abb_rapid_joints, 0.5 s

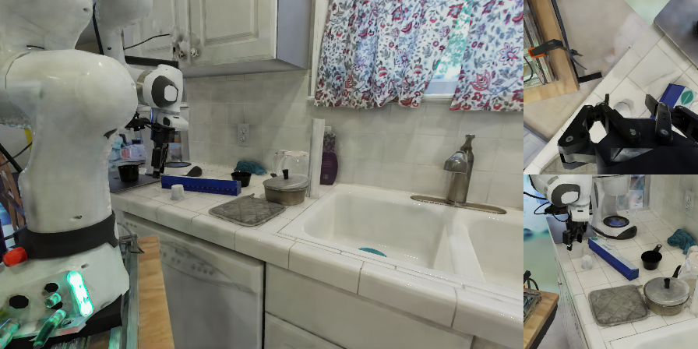R joints 48 5 20 -142 14 145 73, 447 -155 91, 6 16 -98, 96 -26 1, 70. Camera -483 -111 306, 88 -41 -24, -42 -91 2
MoveAbsJ [47.7,5.0,19.6,-141.8,14.4,144.6,73.1], vmax, fine, tool0;
g_MoveTo 69.8;

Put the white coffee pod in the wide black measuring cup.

MoveAbsJ [43.7,7.4,16.2,-137.9,12.3,141.4,68.0], vmax, fine, tool0;
g_MoveTo 70.2;
